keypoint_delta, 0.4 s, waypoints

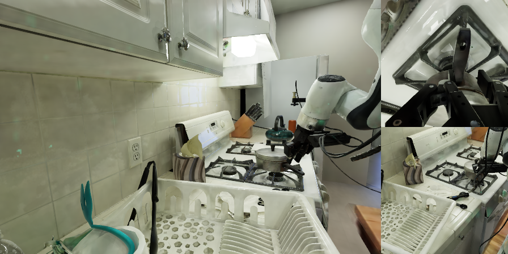R 412 267 727, -9 92 39, -97 1 -25, 37. Camera 373, -1 16 99, 100 4 0

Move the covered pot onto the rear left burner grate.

R497545540504499502494498504
